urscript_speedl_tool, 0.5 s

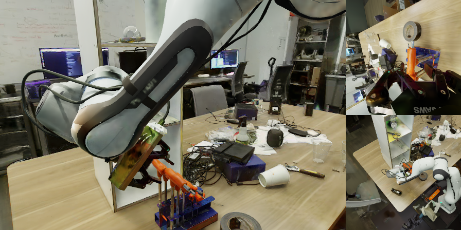R -25 321 528, 62 67 41, -56 75 -36, 51. Camera 596, 0 29 96, 100 1 0

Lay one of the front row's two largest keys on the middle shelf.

speedl(in_tool([0.000, 0.001, 0.000, 0.00, 0.00, 0.00]), a=5)
rq_move(87)
